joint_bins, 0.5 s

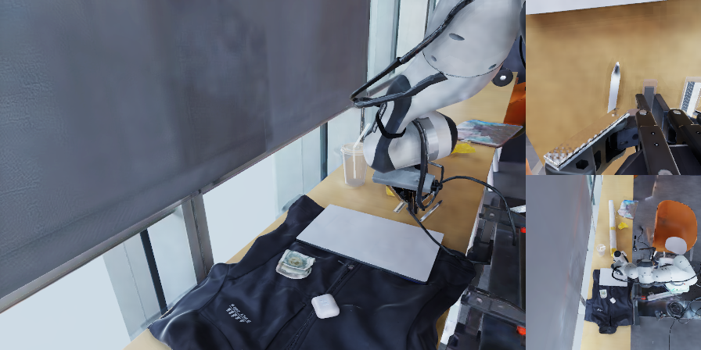R joints 24 71 -43 -104 60 150 40, 531 -271 18, -6 -24 -97, 100 -5 -5, 10. Camera 338 604 514, 58 -71 -41, -79 -60 -7

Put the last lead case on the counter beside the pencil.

129 129 127 128 130 127 127 1
